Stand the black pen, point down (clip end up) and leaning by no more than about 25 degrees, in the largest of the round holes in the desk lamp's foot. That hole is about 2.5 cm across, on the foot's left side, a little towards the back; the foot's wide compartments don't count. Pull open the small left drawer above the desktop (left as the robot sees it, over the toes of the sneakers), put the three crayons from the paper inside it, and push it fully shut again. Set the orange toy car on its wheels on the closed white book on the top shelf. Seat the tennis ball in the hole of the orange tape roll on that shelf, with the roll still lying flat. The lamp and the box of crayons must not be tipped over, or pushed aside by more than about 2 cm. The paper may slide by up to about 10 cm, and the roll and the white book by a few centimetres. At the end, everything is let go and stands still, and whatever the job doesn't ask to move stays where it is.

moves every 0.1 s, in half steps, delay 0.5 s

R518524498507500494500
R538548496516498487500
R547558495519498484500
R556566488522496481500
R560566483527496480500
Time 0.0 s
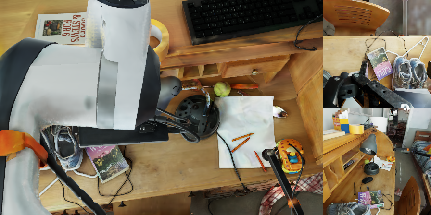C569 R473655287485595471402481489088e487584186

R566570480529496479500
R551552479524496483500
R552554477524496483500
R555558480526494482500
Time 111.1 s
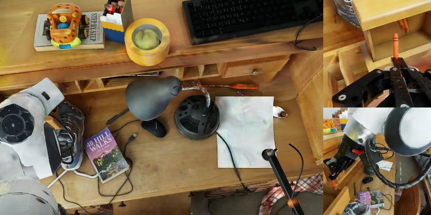C569 R406701331471585544405468499007e470592215

R503548503
R506538502496498499493
R508536501
R509536499496500499493
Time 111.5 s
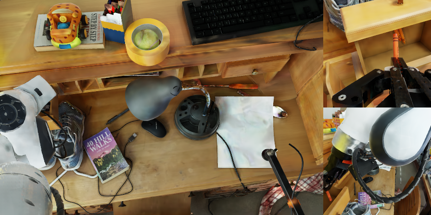C569 R400712332471588538405470498007e466595221

R511534500
R511532500
R509530499498500499493
R508528501497500501493
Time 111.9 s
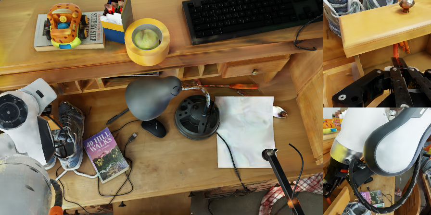C569 R399717332472589536405470498007e464598225

R508524501
R510518502
R512514502
R513510501
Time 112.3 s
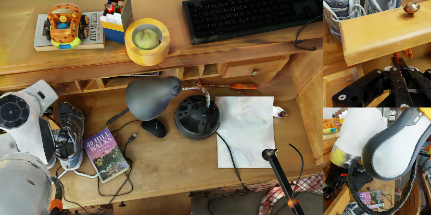C569 R399721332472590534404471499007e463600227

R513508501
R511508500
R509506499
R507504498
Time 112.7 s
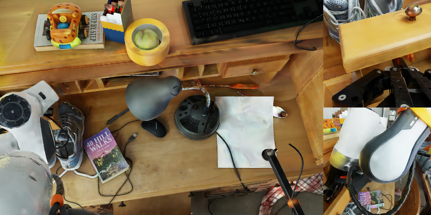C569 R398723332472590533404470499007e463601229

R505502498
R503500497
R503500497
hold
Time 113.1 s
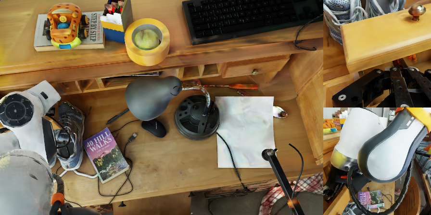C569 R400724332472590533405470499007e463601229

hold
hold
hold
hold
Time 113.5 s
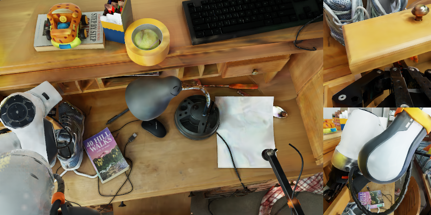C569 R400724332472590533405470499007e463601229

hold
hold
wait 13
R498500499498500499515
R498500499498500499515
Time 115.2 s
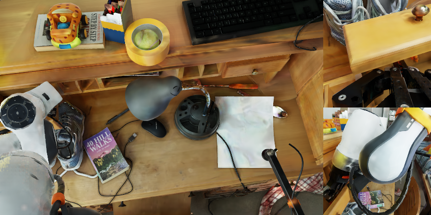C569 R400724332472590534405470499007e463601229

R498500499498500499515
R498500499498500499505
hold
hold
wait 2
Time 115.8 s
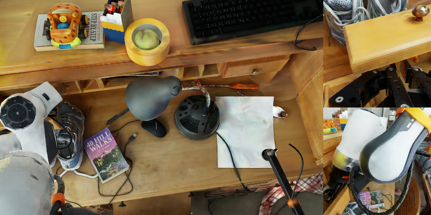C569 R400724332472590534405470499022e463601229

hold
hold
R500500504
R499462504506502500500
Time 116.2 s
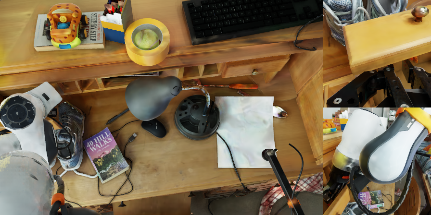C569 R400724331472590533405470499022e463601229

R496426505513502501500
R497400492521500502500
R500390477527498502500
R512424442536496501500
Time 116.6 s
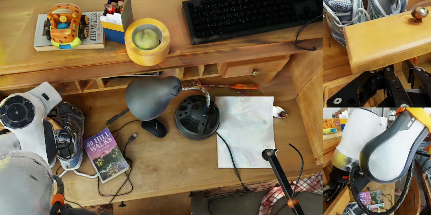C569 R400724331472590533404471499022e463600228

R520462422540494501500
R520494422532494500500
R517528417523494496500
R518542421520494493500
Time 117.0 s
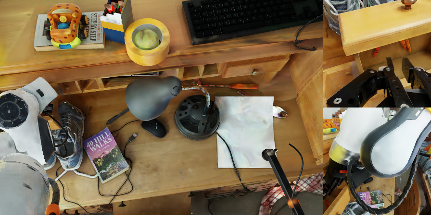C569 R399713333472587539405470497022e463597223

R516544431516496491500
R512560442513496490500
R512574458511496489500
R513580473510498487500
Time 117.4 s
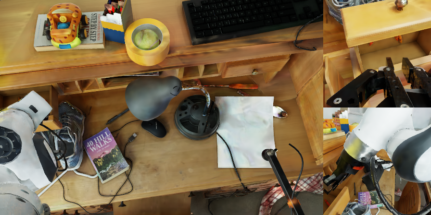C569 R401709323472581552404473490022e462593213

R511582504509498488500
R502580529509498493500
R493558564510498495500
R485540593509498499500
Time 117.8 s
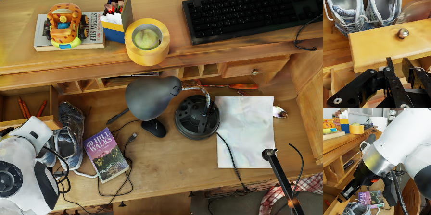C569 R401716313474580553404476489022e457594210

R486524587508498501500
R481516593506498500500
R481514593
R482514581
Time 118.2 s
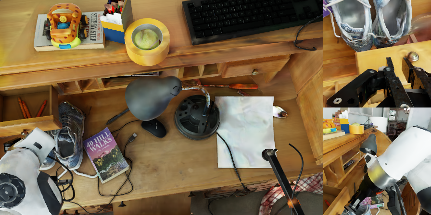C569 R403726312477581554403481488022e451598213

R480514578
R483516573
R483516566
R483516554
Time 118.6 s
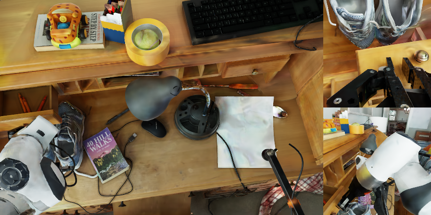C569 R402727323478580555403481488022e448602219

R486516548
R486518542
R486518537
R488518530
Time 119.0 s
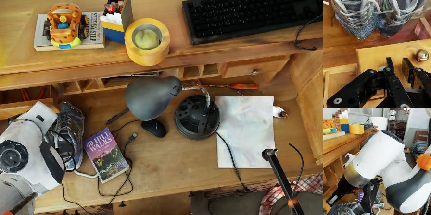C569 R400727332478580556402482488022e448605224

R489518528
R489518528
R489516524
R489516524
